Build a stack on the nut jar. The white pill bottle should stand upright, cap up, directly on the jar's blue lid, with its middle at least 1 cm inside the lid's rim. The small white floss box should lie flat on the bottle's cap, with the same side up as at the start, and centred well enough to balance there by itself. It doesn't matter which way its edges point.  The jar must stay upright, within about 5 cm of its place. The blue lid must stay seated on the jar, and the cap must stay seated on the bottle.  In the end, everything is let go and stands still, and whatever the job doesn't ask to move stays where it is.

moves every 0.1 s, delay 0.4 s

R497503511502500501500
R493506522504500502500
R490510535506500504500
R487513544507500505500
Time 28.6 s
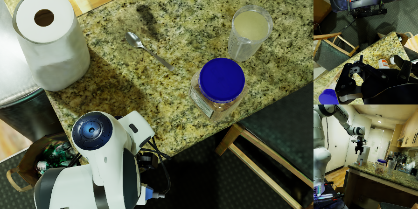C575 R486773286511599499401511511088e493687170

R488510537506500504500
R487509538505500504500
R487507536505501504500
R486505535505501505500
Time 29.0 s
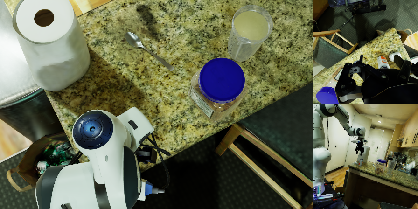C575 R484775293509599505401509510088e493687173

R487504529504501504500
R488503525504501504500
R489502522503501503500
R490501519503501503500
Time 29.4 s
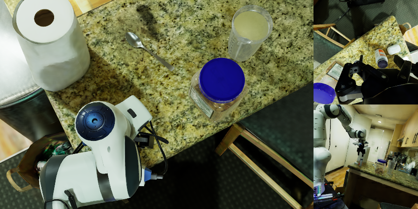C575 R482778302506599511401505510088e493687179

R490501517503501503500
R491501516502502503500
R491501515502502503500
R491500515502502503500
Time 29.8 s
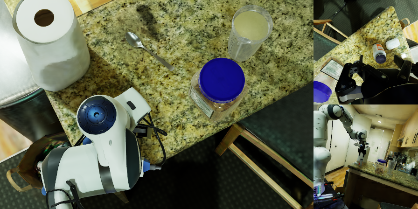C575 R481780308505599514400503509088e493687183

R491500515502501503500
R492499512502501502500
R493499509
R493498507
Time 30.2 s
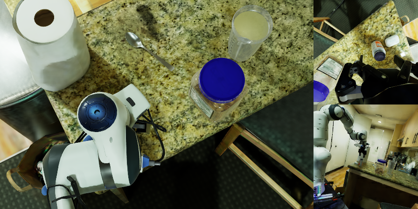C575 R480781311503599516400502510088e493688185

R494498505
R494498505
R495498505
R495498504
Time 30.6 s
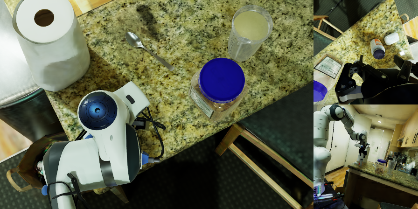C575 R479781312503599517400501509088e493688187

R496499503
R498500502
hold
hold
hold
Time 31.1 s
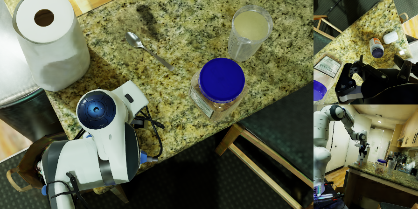C575 R478781313502598518401500510088e493688187

hold
hold
R500510501
R499521503
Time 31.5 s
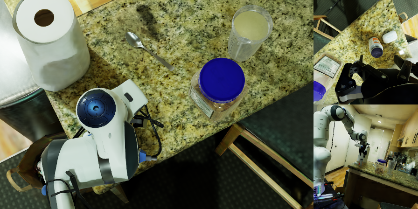C575 R478781314502598518401500510088e493688189

R499532503
R499541501
R500540499
R501536497
R502527497
R503519496
R503511496
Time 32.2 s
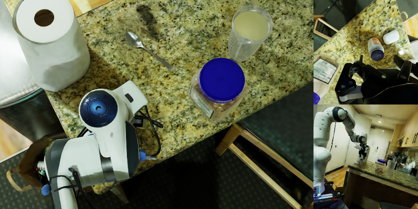C575 R477791316500599517401499511088e493689192

R504505496
R504502496501499498460
R504501496501499498460
R504501496500499498460
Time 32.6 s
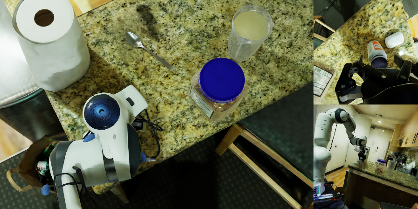C575 R476798316500599517401498511088e494690196

R504501495500499498460
R504501496500499498460
R503501496500500498460
R503500497500500499460
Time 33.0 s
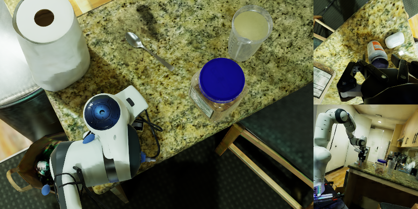C575 R476798316500599517401498511066e494690196

R502500497500500499460
R502500497500500499460
R501500497
hold
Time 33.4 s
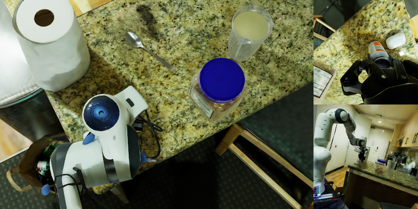C575 R477798315501599517401499510052e494690196

hold
hold
R500487500
R500474500
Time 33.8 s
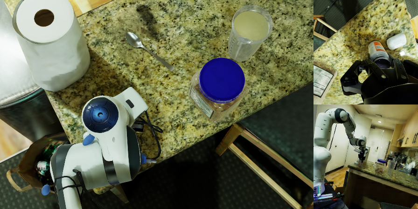C575 R477798315502598517401500510052e493690195

R500458500
R499444500
R499452501
R498467501
R497484501
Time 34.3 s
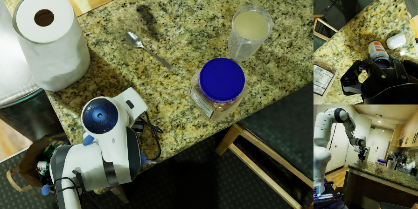C575 R477795315502598518401500511052e493689193

R497494501497500502490
R496496501497499502490
R496496503498499502490
R496496504
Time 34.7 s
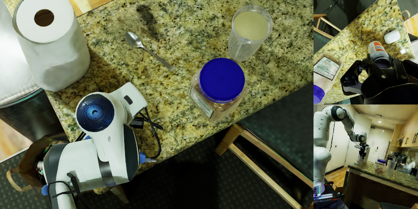C575 R478784314503598519401501511052e493688189

R497498504
R499500503
hold
hold
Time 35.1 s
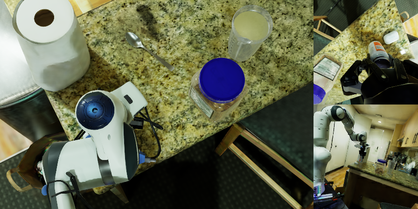C575 R478783314503598518401501512052e493688189

hold
hold
hold
R510491502
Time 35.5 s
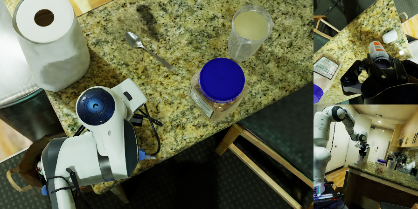C575 R477783315502599517401500510052e493688190

R519482506
R532470511
R540461514
R546455516
R547453517
R548453518
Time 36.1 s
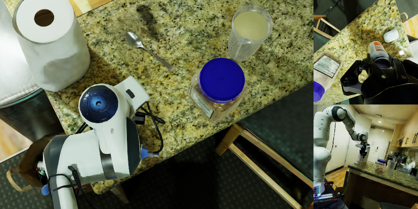C575 R481780317502599517401500510052e494688190

R547454519
R548457522
R549459524
R551461527
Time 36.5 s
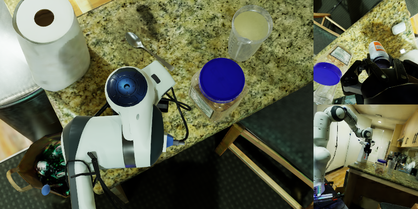C575 R494768320502598517401500510052e496689190

R552463529
R549469528
R546475528
R541480526
